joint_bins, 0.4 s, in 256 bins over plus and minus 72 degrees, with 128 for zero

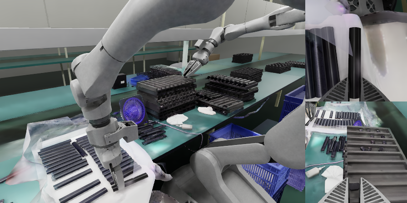R joints 2 -49 -104 -67 55 2 61, 619 -85 239, 10 74 -66, 99 -6 9, 18. L joints -26 79 159 -67 -10 -31 -46, 336 563 20, -2 -14 -99, -99 14 0, 19. Camera -94 782 490, 71 -60 -36, -64 -77 0

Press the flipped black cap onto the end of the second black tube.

123 120 134 125 149 126 130 26 107 137 128 125 117 131 103 28
